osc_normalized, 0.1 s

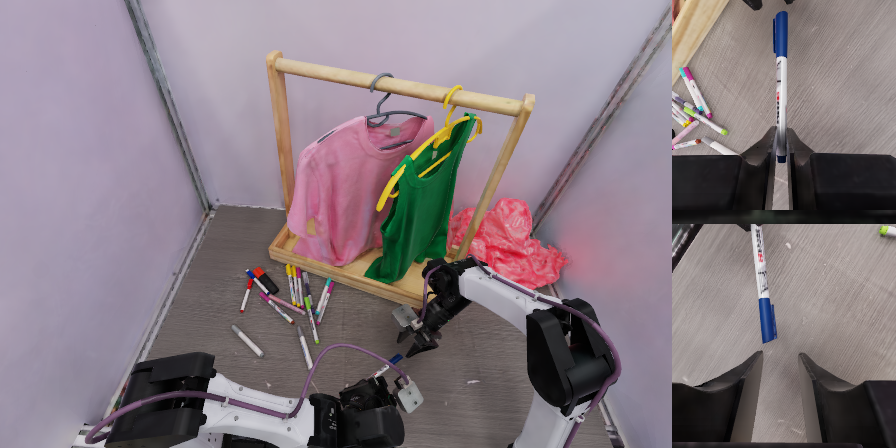R 243 -90 83, -40 65 -64, 85 53 0, 32. L 149 2 82, 73 -38 -56, -67 -54 -51, 9. Camera -104 59 864, 68 4 -73, 7 -100 1

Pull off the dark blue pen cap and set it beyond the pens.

[0.003, -0.001, -0.001, 0.002, -0.003, -0.005, 0.29, 0.000, 0.000, 0.000, 0.000, 0.000, 0.000, 1.00]
